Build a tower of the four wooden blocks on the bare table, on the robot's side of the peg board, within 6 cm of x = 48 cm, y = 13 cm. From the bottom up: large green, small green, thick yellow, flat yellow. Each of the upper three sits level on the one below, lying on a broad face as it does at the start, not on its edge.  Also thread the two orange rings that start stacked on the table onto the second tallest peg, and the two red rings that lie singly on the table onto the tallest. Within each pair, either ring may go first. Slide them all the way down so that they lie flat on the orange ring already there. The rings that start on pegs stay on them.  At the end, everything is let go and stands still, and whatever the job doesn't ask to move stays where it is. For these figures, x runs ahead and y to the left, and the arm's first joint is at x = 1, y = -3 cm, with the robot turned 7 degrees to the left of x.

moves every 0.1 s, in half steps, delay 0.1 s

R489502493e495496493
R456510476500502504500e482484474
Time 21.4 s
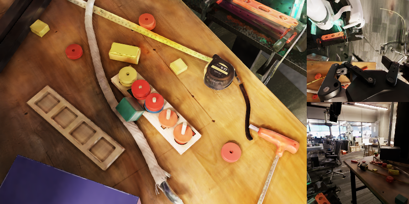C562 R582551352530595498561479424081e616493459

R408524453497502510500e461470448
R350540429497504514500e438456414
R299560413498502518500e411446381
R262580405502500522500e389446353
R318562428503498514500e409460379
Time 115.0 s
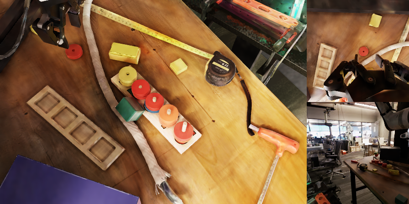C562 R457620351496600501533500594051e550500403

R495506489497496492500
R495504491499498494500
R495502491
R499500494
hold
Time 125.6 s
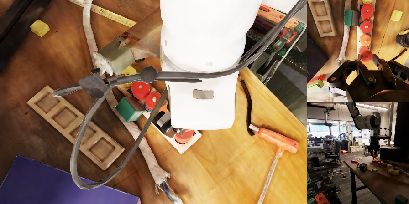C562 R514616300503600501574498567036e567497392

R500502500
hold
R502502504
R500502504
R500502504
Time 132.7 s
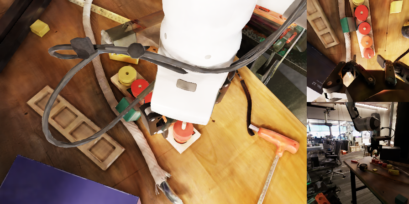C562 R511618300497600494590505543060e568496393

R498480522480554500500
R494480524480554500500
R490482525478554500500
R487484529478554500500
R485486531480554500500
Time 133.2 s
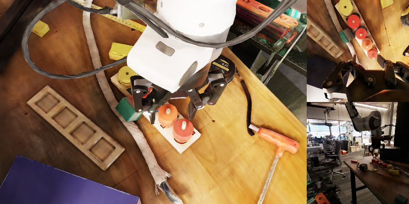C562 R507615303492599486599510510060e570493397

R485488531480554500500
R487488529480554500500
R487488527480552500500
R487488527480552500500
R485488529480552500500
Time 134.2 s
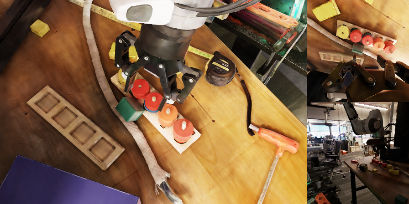C562 R496614311476594476583507444060e572491401

R492502523484550502500
R494504520484546502500
R499504514488532501500
R501508510492518501500
R501512506494508499500
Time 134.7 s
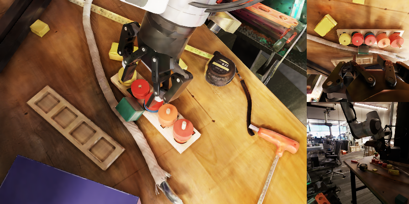C562 R493615314468592476563502423060e573491400

R499518506
R497522506
R495522506
R495516506
R495510506
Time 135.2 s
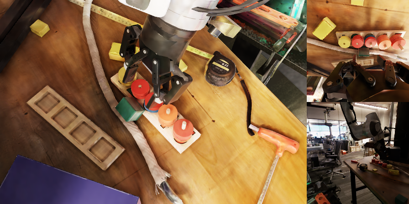C562 R493618314467592476562502422060e573491399

R498504504
R498502504
R498502504
R498502504
R500502504
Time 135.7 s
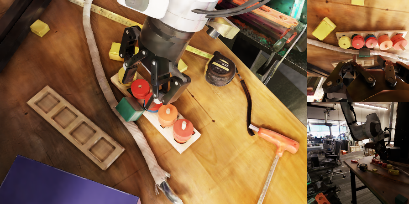C562 R493618315467591476562502421060e573492398

hold
hold
hold
hold
hold
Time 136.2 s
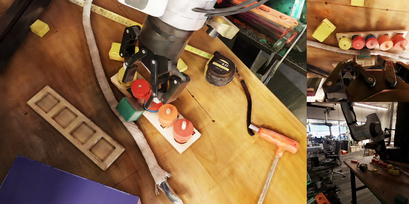C562 R493619315467591475561500421060e573492398

hold
hold
hold
hold
R496504498492486497500
R494508497488478497500
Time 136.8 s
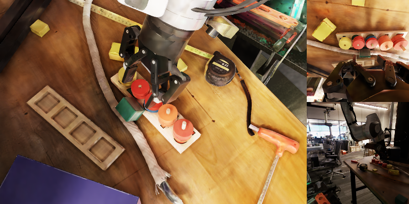C562 R493619315468591475562500422060e572492399

R492508501486476497500
R487514505486474497500
R488520501486472497500
R489526493490478497500
R487530487494488499500
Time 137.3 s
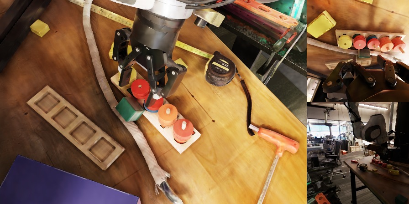C562 R492620315475589463573492432060e565493403

R490532481496494500500
R495528473
R495520473
R492516475
R490514479
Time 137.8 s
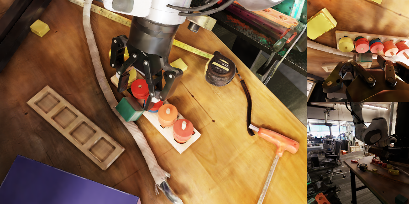C562 R491625315477589460576491436060e559495403

R490514479
R490514481
R492512481
R492510481
R494508483
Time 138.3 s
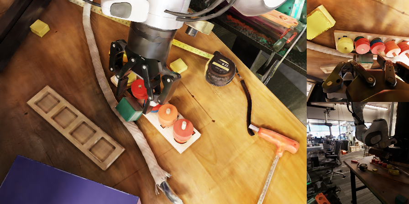C562 R490626314477589460576490436060e557496403

R494508483
R493506485
R493506485
R493506485
R495506485
R495506487500500500460
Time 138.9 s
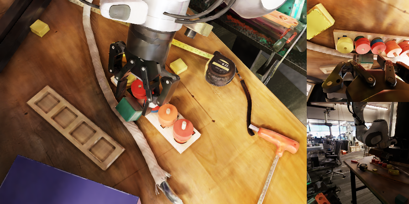C562 R490627313477588459576490436060e556497402

R497504490500500500460
R499502494500500500460
R498500498500500500460
R500500502500500500460
R502500502500500500460
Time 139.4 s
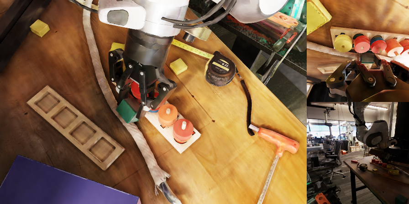C562 R489627311477588459576490436040e555498401

R502500502500500500460
hold
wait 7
R502500502500500500518
R502500502500500500518
R502500502500500500518
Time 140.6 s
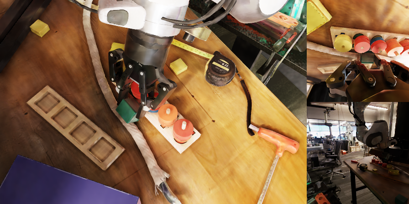C562 R489627311477588459576490436043e555498401

R502500502500500500512
hold
hold
hold
hold
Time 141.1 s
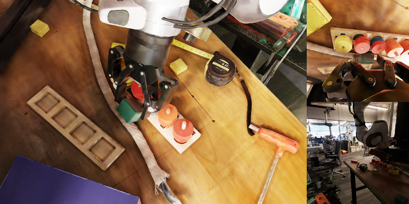C562 R490628312477588459576490436058e555498401

hold
hold
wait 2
R507470513
R513444527
R519428534
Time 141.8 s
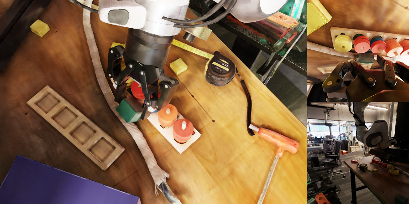C562 R490627312477588459576490436058e556497402

R522424540
R523446534
R522466526504500496500
R518484518505500494500
R515494513505500494500
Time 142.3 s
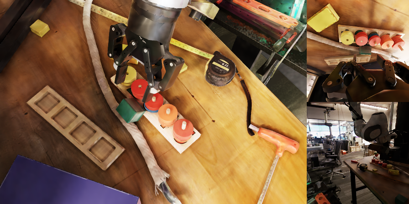C562 R491617315475587458576491436058e562492407

R511496509503500494500
R509496507503500494500
R508494505
R506494503
R502496500
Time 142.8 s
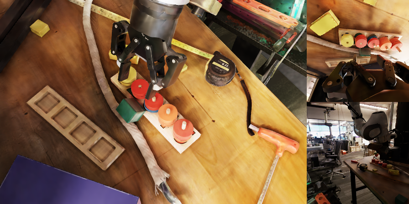C562 R492617317477588459575490435058e564491408

hold
hold
hold
hold
hold
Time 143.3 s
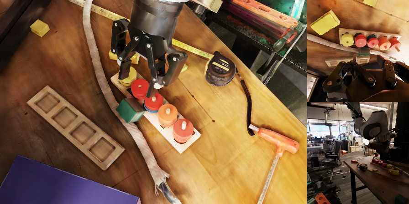C562 R493616317477589459576490436058e565491408

hold
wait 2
R495512493506508499500
R495514491508510499500
R494522479516518498500
R491530469516522496500
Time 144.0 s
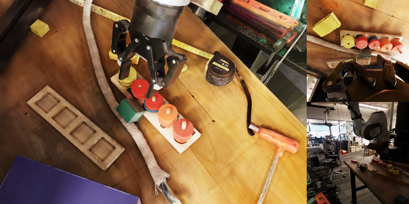C562 R492618318476590463575492434058e566491406

R485534466518524496500
R483534470514518497500
R478536474508512499500
R476536480504508498500
R477534484504506500500
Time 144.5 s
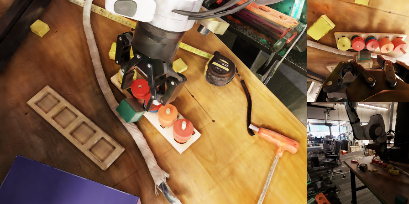C562 R492622314475593473568497427058e567493400

R479530484
R484526482
R486524483
R488520483
R485518485
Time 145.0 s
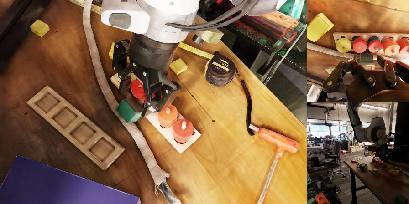C562 R491626314475593474567497426058e565495396

R487516485
R487514485
R487512485
R487512485
R489510485
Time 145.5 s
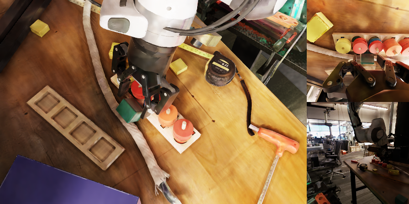C562 R490627313475594475567498426058e564496395

R489510485
R489510487
R489508487
R491508487498502502460
R493506489498502502460
